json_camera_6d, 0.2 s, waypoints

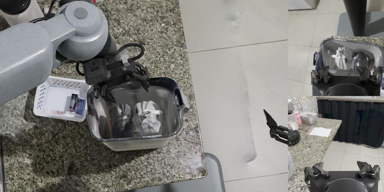R 331 20 1121, -33 -62 71, 92 -39 8, 89. L -30 -2 1028, 30 40 87, -93 32 17, 77. Camera 1337, 0 -23 -97
{"right": {"position": [0.331, 0.020, 1.121], "rotation": [-0.232, -0.675, -0.701, 0.915, -0.395, 0.078], "gripper": 0.089}, "left": {"position": [-0.030, -0.002, 1.028], "rotation": [0.205, 0.860, -0.467, -0.932, 0.317, 0.174], "gripper": 0.077}}

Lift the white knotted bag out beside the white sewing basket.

{"right": {"position": [0.331, 0.020, 1.121], "rotation": [-0.232, -0.675, -0.701, 0.915, -0.395, 0.078], "gripper": 0.089}, "left": {"position": [-0.019, -0.007, 1.032], "rotation": [0.155, 0.877, -0.455, -0.964, 0.235, 0.124], "gripper": 0.077}}
